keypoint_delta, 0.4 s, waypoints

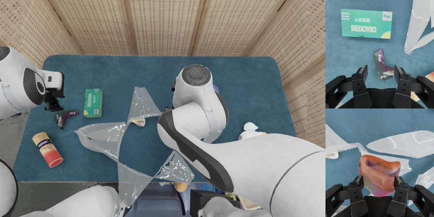R 80 689 224, -1 100 0, 100 1 -1, 53. L -441 715 300, -1 100 1, 13 1 -99, 49. Camera 881, 1 94 35, 100 -1 0

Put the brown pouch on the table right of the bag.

R653496572541500505460499492 L674491458453501514511499509
